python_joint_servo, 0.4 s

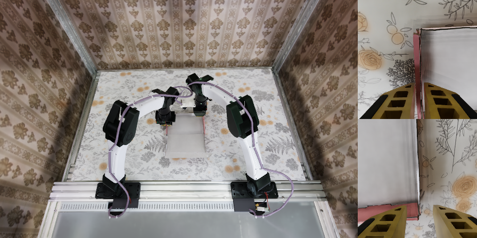R joints 30 131 110 -65 2 -59, 402 -80 48, 6 0 -100, 100 -3 6, 29. L joints -32 121 87 -55 0 -30, 338 94 23, 1 -2 -100, -2 -100 2, 6. Camera -169 0 946, 50 3 -86, 0 -100 -3
right.servo_j([0.527, 2.288, 1.920, -1.135, 0.029, -1.030])
right.gripper.move(0.029)
left.servo_j([-0.555, 2.104, 1.522, -0.959, 0.008, -0.531])
left.gripper.move(0.006)

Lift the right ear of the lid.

right.servo_j([0.526, 2.306, 1.851, -1.050, 0.026, -1.029])
right.gripper.move(0.030)
left.gripper.move(0.002)
